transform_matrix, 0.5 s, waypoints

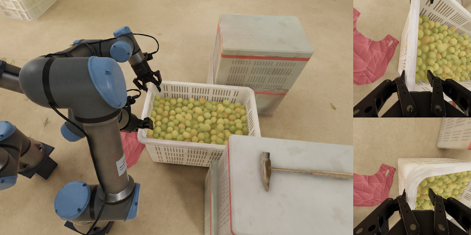R 570 -92 281, -2 -48 -88, 51 -76 40, 56. L 373 -197 285, 48 -15 -87, 51 -75 41, 56. Camera 42 -585 1073, 48 32 -82, 56 -83 0
right matrix: 0.857 0.514 -0.022 0.570 0.442 -0.757 -0.481 -0.092 -0.264 0.402 -0.877 0.281; gripper: 0.056
left matrix: 0.715 0.512 0.476 0.373 0.641 -0.752 -0.153 -0.197 0.279 0.414 -0.866 0.285; gripper: 0.056

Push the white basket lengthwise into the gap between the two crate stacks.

right matrix: 0.858 0.513 -0.022 0.573 0.440 -0.757 -0.484 -0.099 -0.264 0.405 -0.875 0.285
left matrix: 0.715 0.513 0.476 0.375 0.641 -0.752 -0.153 -0.202 0.279 0.415 -0.866 0.289
